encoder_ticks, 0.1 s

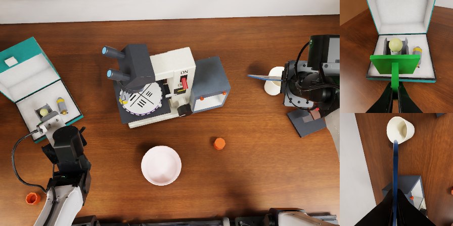R joints -2 80 80 -59 1 93, 348 -268 263, 54 -3 -84, -84 9 -54, 4. L joints 5 64 15 16 -30 -11, 288 352 110, 68 54 -49, 57 -81 -9, 8. Camera 24 44 888, 37 -3 -93, -4 -100 1
2021,2955,2962,1380,2058,3108,4,2106,2780,2220,2225,1707,1917,8

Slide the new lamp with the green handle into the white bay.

2021,2955,2962,1380,2058,3108,0,2010,2680,2168,2183,1577,1848,0
